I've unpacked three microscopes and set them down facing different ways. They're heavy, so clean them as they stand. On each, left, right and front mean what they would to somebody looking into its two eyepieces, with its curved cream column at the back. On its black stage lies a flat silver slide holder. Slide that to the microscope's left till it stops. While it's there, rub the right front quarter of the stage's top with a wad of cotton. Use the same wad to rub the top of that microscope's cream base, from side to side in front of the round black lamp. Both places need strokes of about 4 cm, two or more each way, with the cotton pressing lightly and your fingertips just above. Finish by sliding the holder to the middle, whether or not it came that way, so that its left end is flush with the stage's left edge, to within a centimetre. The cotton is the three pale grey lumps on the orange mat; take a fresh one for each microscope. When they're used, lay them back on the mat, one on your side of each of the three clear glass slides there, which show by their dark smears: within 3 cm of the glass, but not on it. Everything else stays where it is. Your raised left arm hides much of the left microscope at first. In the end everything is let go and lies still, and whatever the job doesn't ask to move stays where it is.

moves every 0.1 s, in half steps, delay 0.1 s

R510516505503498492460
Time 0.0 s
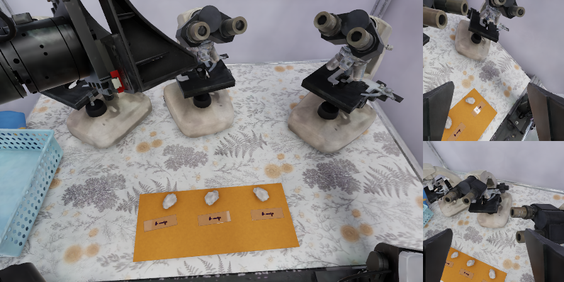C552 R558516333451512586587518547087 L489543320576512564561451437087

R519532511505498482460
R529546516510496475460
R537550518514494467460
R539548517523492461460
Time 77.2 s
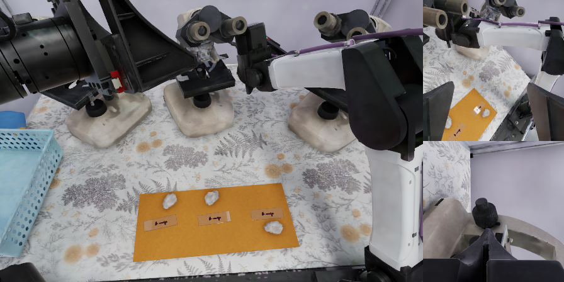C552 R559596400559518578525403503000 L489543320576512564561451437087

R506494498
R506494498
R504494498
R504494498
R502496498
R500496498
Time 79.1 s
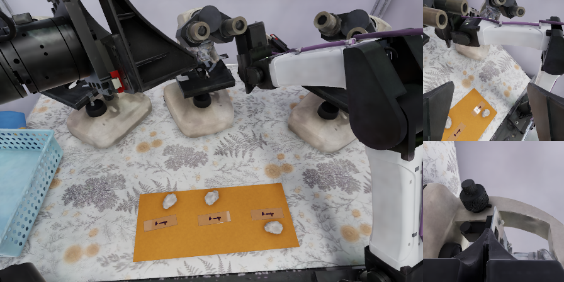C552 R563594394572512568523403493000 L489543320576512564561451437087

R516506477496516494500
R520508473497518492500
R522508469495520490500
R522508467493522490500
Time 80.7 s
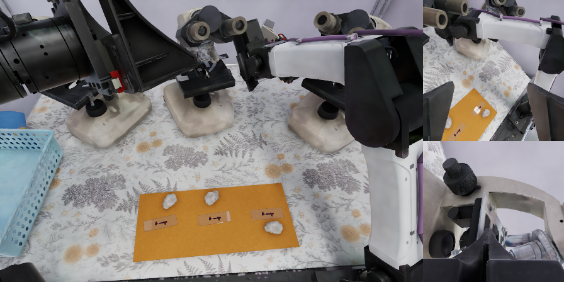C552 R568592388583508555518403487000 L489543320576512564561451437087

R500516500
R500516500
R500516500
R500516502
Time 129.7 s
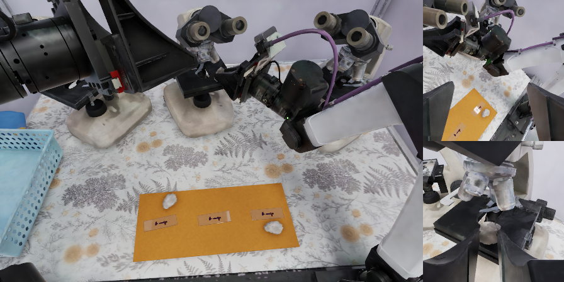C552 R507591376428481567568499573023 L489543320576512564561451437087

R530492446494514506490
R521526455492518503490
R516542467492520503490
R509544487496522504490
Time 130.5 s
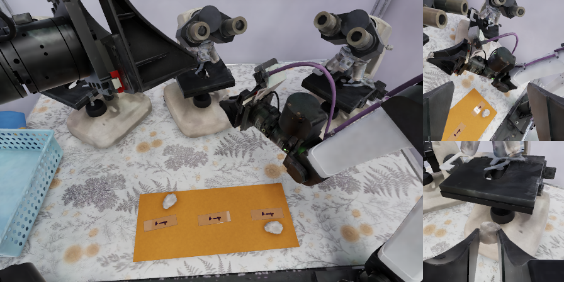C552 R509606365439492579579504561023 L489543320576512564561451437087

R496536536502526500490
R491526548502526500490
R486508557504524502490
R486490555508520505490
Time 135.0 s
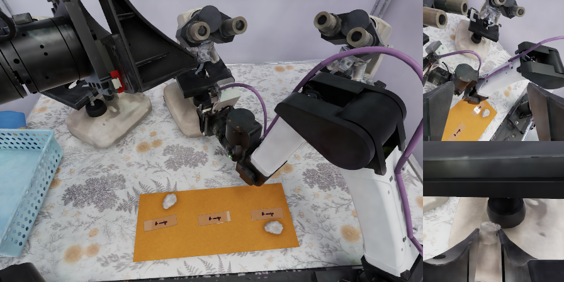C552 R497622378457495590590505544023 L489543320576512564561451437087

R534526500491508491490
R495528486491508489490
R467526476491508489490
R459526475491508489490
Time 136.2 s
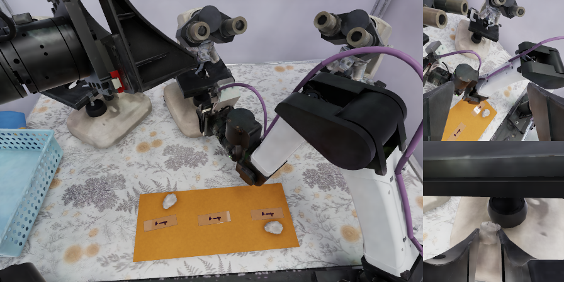C552 R497622378456495590590506544023 L489543320576512564561451437087

R534526500493510490490
R497528488491510487490
R471526478491510489490
R461526477491508489490
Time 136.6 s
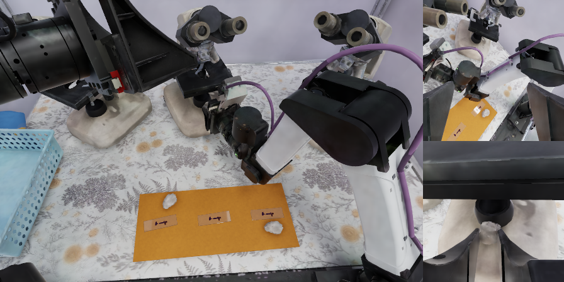C552 R498622379460495592592505540023 L489543320576512564561451437087

R455526475491504489490
R481526485493500492490
R518524501494502494490
R551522513494502496490
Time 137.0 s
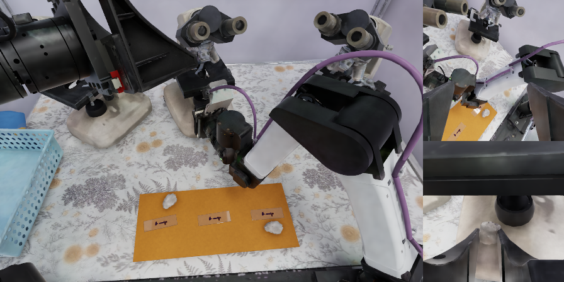C552 R491622375460497592591503540023 L489543320576512564561451437087

R571522521494500496490
R577522521494502496490
R583524521494506494490
R583524519493510492490
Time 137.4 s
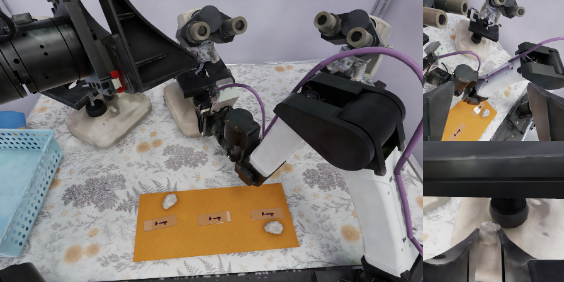C552 R495622377456495590590506544023 L489543320576512564561451437087

R573526515493510490490
R563510510491510489490
R552494507491510487490
R546488503491510489490
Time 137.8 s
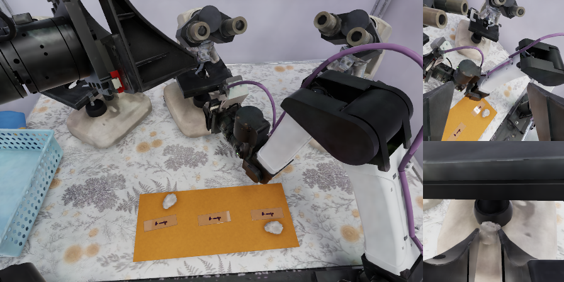C552 R500622379457496590590505543023 L489543320576512564561451437087

R536482500493508490490
R524486496496504494490
R518492493
R518494493
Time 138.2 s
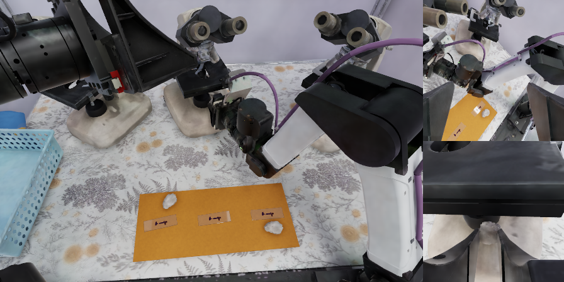C552 R502620380460499591591503540023 L489543320576512564561451437087

R518494493
R516490493
R514488495
R510486499
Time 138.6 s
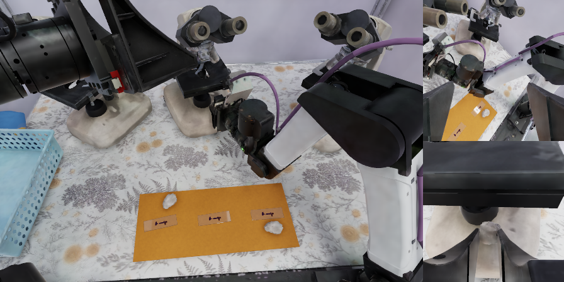C552 R504620379460501592592502540023 L489543320576512564561451437087

R506492500
hold
hold
hold
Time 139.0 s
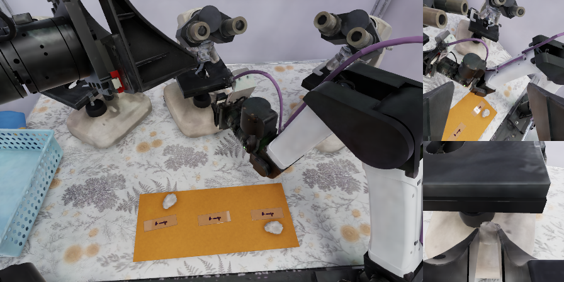C552 R505619379460500592592502540023 L489543320576512564561451437087

hold
R497502488496494496490
R496500476495490490490
R492500465491486483490
R488496461491482481490
R485500457489478479490
R481512453487476477490
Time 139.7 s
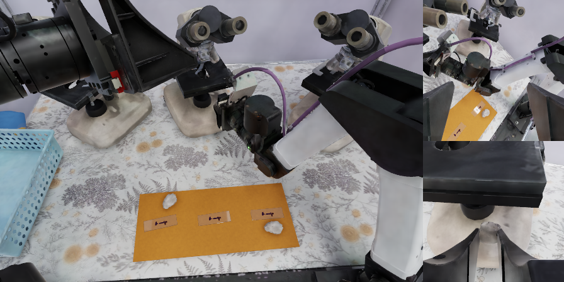C552 R506617375457505590590497543023 L489543320576512564561451437087

R479522447486476473490
R480524443484474471490
R478526432482470467490
R479526424480468465490
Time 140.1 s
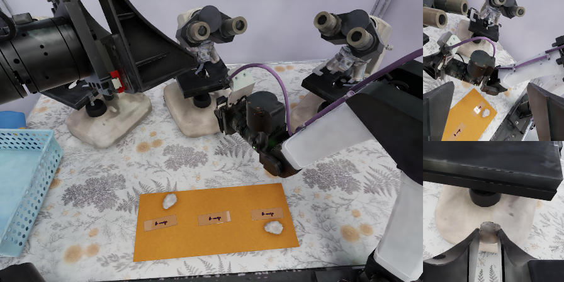C552 R506617371452514587586490549023 L489543320576512564561451437087

R479532415478464461490
R482538407475462456490
R484546401473460454490
R486548399471460452490
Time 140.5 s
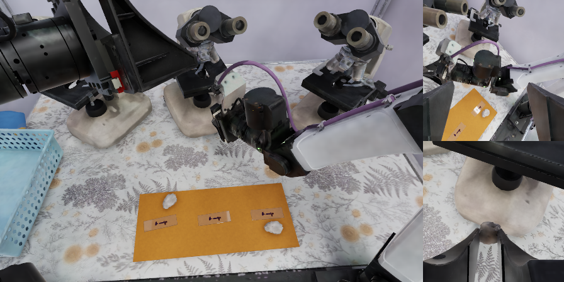C552 R504617361444528578576481562023 L489543320576512564561451437087

R488548399471460452490
R490546399471460452490
R488534403473460454490
R486522407477460456490
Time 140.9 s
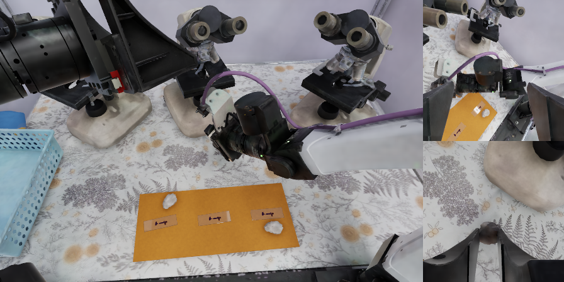C552 R504623346441552561557474578023 L489543320576512564561451437087

R486516409477460456490
R490516407477462456490
R492516405475462456490
R496516404475462456490
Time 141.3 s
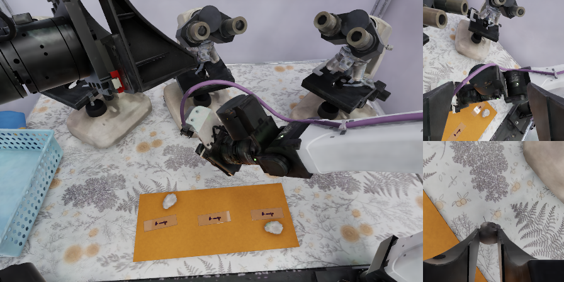C552 R502624336443566548540472587023 L489543320576512564561451437087

R500516404475462456490
R502516402475462456490
R504522402473462454490
R506526400471464452490
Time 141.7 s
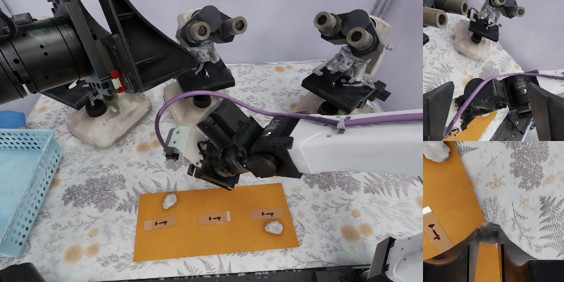C552 R501624324449580533520474594023 L489543320576512564561451437087

R508530400471464450490
R512528399471464450490
R514526399471464450490
R516522403473466452490
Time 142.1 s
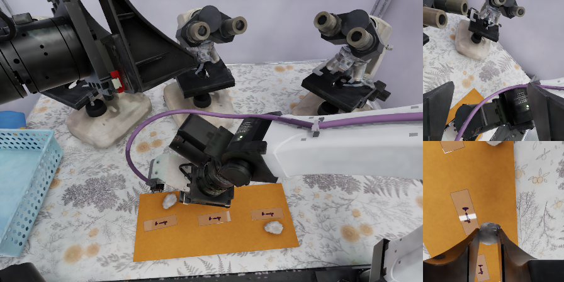C552 R499626312462591517498481598023 L489543320576512564561451437087

R517518425476474460490
R520526441480482469490
R519532455484488475490
R514536463485490479490
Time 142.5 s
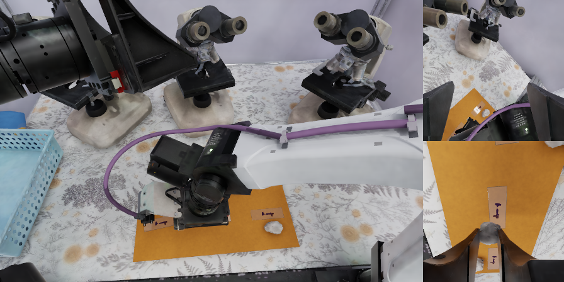C552 R500629302476597506483490598023 L489543320576512564561451437087

R508528468487492483490
R506526472489492487490
R503524478491496491490
R503526480491496491490
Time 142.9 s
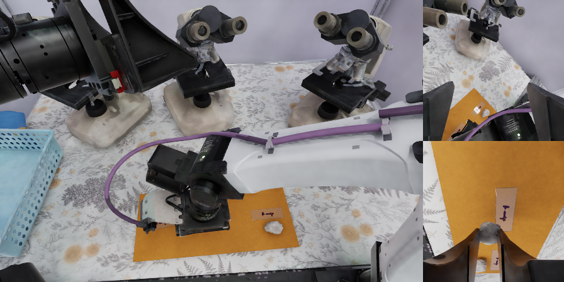C552 R501632301480598504481492598023 L489543320576512564561451437087

R503530480491496491490
R505534480491496491490
R505536480492496494490
R507534480492496494490
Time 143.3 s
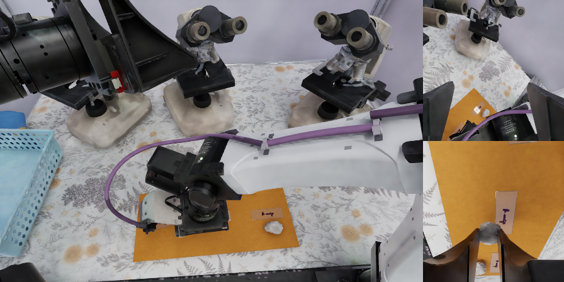C552 R500634301480598504481492598023 L489543320576512564561451437087

R507532480491498491490
R505526480491498491490
R505522480491498491490
R505518480493496492490
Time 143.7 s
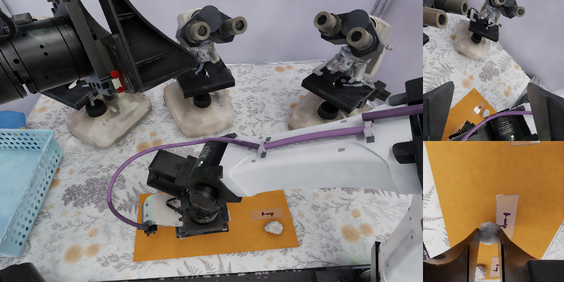C552 R500635301480598503481493598023 L489543320576512564561451437087

R505516480492496494490
R505516480492498494490
R505514482492498494490
R505510486494498496490
R505504492
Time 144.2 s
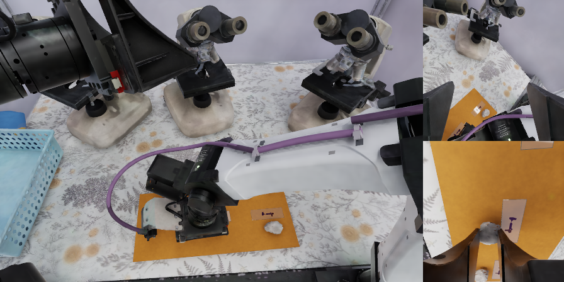C552 R501638299482598501479496598023 L489543320576512564561451437087

R504500496
R504498498
R506498498
R504498500
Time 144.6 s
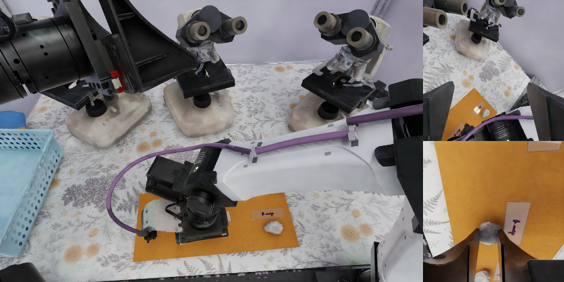C552 R501638299482598500479496598023 L489543320576512564561451437087

hold
hold
R500498500500500500517
R500498500500500500517
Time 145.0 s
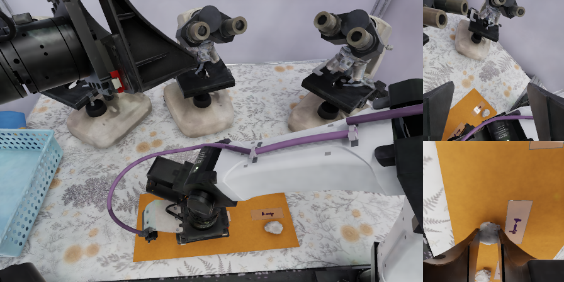C552 R501638299483599500479497598023 L489543320576512564561451437087

R500498502500500500516
hold
hold
hold
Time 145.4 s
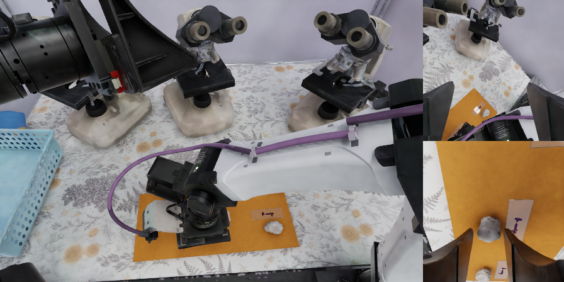C552 R501638299483599499479497598039 L489543320576512564561451437087

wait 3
R498478500
R498458500
R496440502
R492424503
R492436501
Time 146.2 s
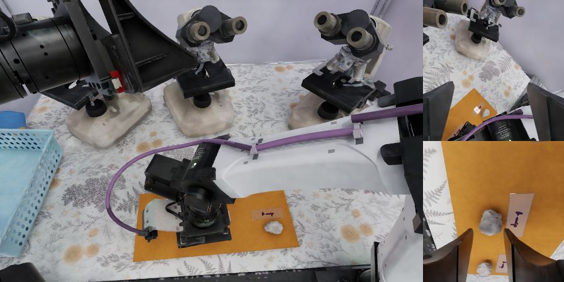C552 R502635299485599499479498598039 L489543320576512564561451437087

R498456500
R502476498
R502486500
R496486502
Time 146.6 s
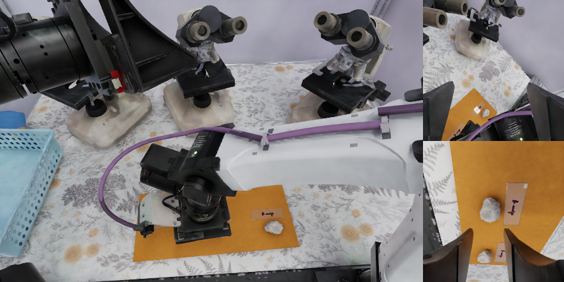C552 R502629299485599499479498598039 L489543320576512564561451437087

R494486502
R492486501
R492488501
R494492504
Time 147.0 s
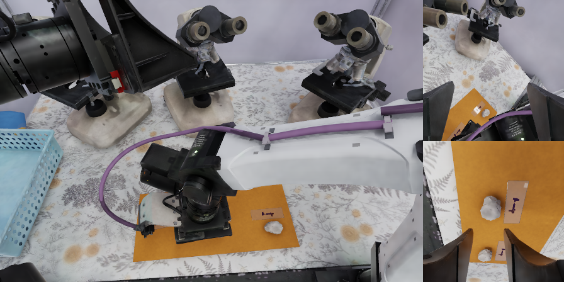C552 R501628299484599499479497598039 L489543320576512564561451437087

R496496502
hold
hold
hold
R516498503500510502500 L491518519500496504460
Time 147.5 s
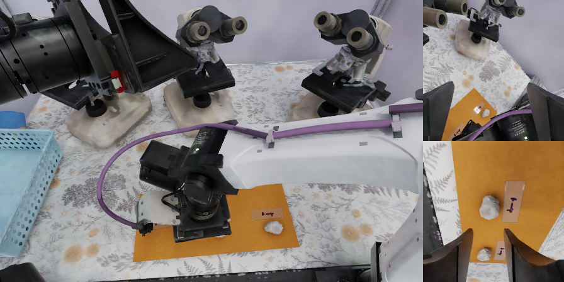C552 R501628299483599499479497598039 L489543320576512564561451437087

R530492508502518504500 L484534537500492506460
R546488509502526504500 L474554556499488510460
R557492510502532504500 L472570568499486514460
R549504511500530502500 L480558555499492512460
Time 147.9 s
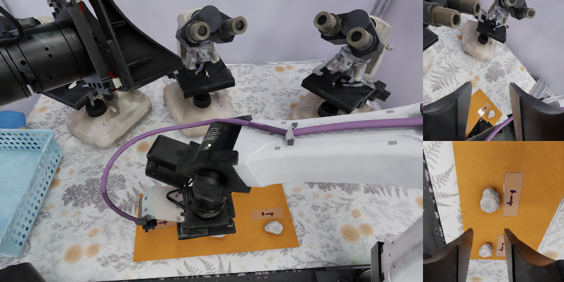C552 R505623299479598502485495599039 L485549326571516568566452442031

R549508511500530500500 L483552553501492512469
R549510511500532500500 L480548555503492510491
R553508511502534500500 L476552561503492512500
R559504514502536502500 L472562566503490514500
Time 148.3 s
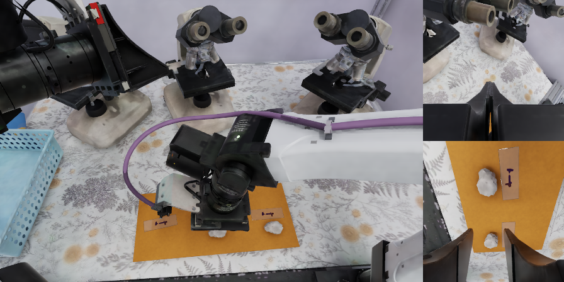C552 R511622300477597504496495600039 L482556334566520572572455447000

R561502516504540504500 L472564566503490514500
R563504516502540502500 L474560562505490514500
R565504516504542502500 L472558564505490512500
R567504518504542502500 L470558568505490512500
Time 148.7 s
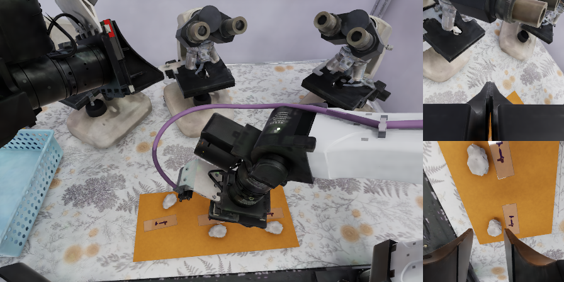C552 R518619301474596508510495599039 L478565343560525575577458452000

R571506517502542500500 L468556568505488512500
R573504517502544500500 L468558568503488514500
R573506515500544500500 L470558566505488514500
R576510509500544498500 L468556566505488514500
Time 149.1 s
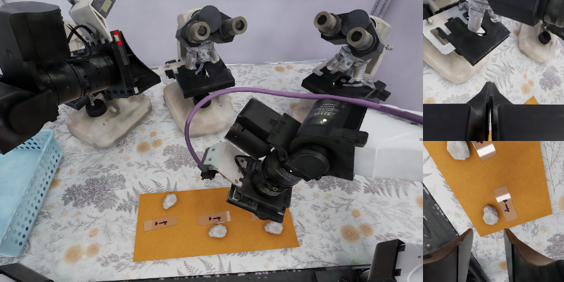C552 R526616304470594515528494596039 L473574352555530578582462457000

R580510507498544498500 L463560570505486514500
R578510507498544498500 L461562572505484514500
R576510507498542496500 L461558570505484514500
R576512505496542496500 L463560570505484514500
